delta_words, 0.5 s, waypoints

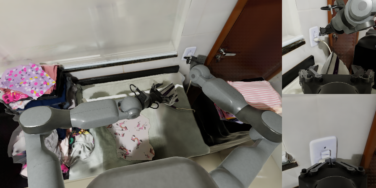R 344 759 709, 14 49 86, 99 0 -16, 0. L 155 734 435, 71 37 60, 65 0 -76, 89. Camera 958, 0 88 48, 100 0 0

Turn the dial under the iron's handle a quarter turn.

R left 2 away 7 tipaway 0 L right 6 down 4 away 5 tipaway 0
